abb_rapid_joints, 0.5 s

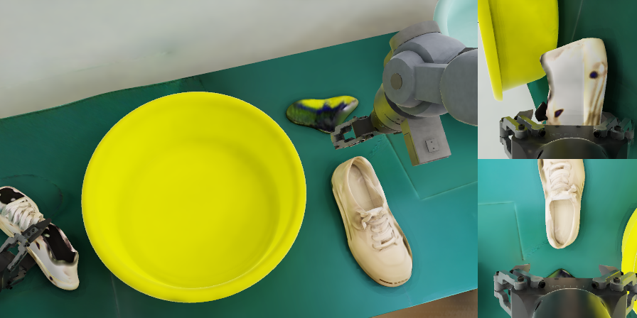R joints -99 -61 43 107 -27 30 -16, 480 -263 180, 22 -1 -98, -17 98 -5, 103. L joints 105 -27 -38 -101 57 -20 -16, 395 327 48, 74 -52 -42, -24 38 -89, 94. Camera 106 -12 943, 42 -3 -91, -8 -100 0
T_ROB_R: MoveAbsJ [-98.7,-60.8,43.2,107.2,-26.7,30.4,-15.8], vmax, fine, tool0;
T_ROB_R: g_MoveTo 102.7;
T_ROB_L: MoveAbsJ [105.4,-27.3,-38.4,-101.4,57.4,-20.4,-15.8], vmax, fine, tool0;
T_ROB_L: g_MoveTo 94.2;

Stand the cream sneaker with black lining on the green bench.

T_ROB_R: g_MoveTo 103.1;
T_ROB_L: MoveAbsJ [107.4,-27.1,-40.4,-101.4,57.1,-20.9,-16.4], vmax, fine, tool0;
T_ROB_L: g_MoveTo 97.6;
